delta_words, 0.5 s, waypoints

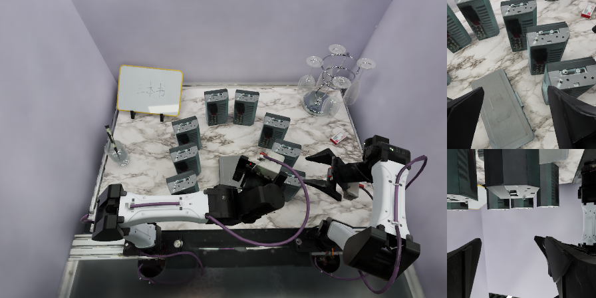R 275 707 327, -67 71 20, -30 -1 -95, 80. L 114 670 316, 35 28 89, 92 8 -39, 79. Camera 940, 1 87 50, 100 -1 0

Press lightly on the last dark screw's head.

R open 1 L right 6 up 13 away 1 tipright 4 open 1
